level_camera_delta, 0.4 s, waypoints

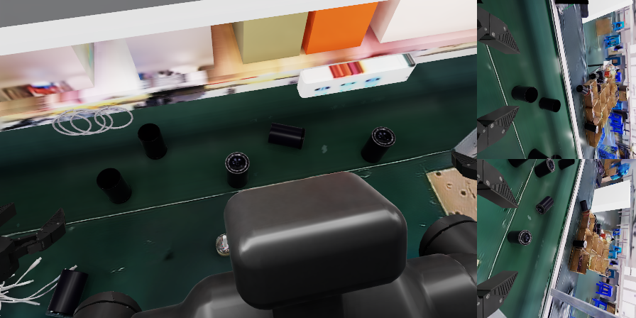R 465 606 366, -42 58 70, 85 -3 53, 108. L -395 649 233, 8 60 79, 99 1 -11, 94. Camera 881, 0 88 47, 100 0 0

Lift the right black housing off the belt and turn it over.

L565542586500492499501
